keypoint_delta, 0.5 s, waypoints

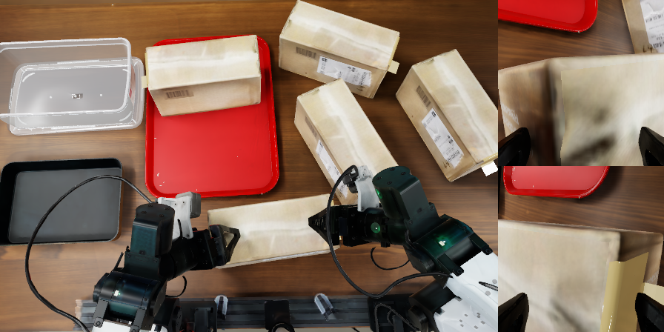R 130 782 142, -64 74 21, 77 61 21, 72. L -72 781 112, 55 73 40, 79 -61 1, 72. Camera 920, -2 95 30, 100 2 0

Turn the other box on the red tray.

R512495498502502495494498494 L490495497499501496508498495
